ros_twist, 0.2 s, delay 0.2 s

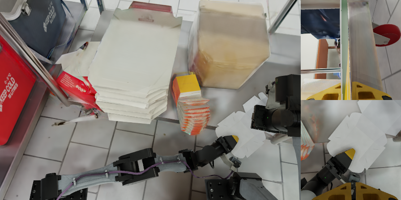R 190 -358 259, 34 -13 -93, -24 -97 4, 0. L 198 -372 2, 46 -89 -2, 0 2 -100, 1. Camera -34 -18 875, 43 0 -90, -1 -100 0

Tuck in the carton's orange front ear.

right_twist: {linear: {x: 0.000, y: 0.000, z: 0.000}, angular: {x: 0.00, y: 0.00, z: 0.00}}
right_gripper: {position: 0.000}
left_twist: {linear: {x: 0.007, y: 0.029, z: 0.102}, angular: {x: 0.00, y: 0.00, z: 0.00}}
left_gripper: {position: 0.000}
